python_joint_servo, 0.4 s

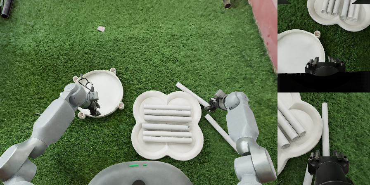R joints -26 61 5 31 -21 -14 -49, 549 -419 21, 27 15 -95, 75 -66 10, 51. L joints 25 -55 21 -64 17 27 63, 491 230 91, 4 -19 -98, -98 -22 0, 40. Camera 147 -1 1211, 38 0 -92, 0 -100 -1
right.servo_j([-0.450, 1.064, 0.087, 0.541, -0.373, -0.237, -0.858])
right.gripper.move(0.051)
left.servo_j([0.444, -0.959, 0.363, -1.113, 0.295, 0.464, 1.106])
left.gripper.move(0.040)

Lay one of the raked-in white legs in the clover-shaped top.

right.servo_j([-0.445, 1.064, 0.083, 0.535, -0.375, -0.234, -0.863])
right.gripper.move(0.000)
left.gripper.move(0.041)
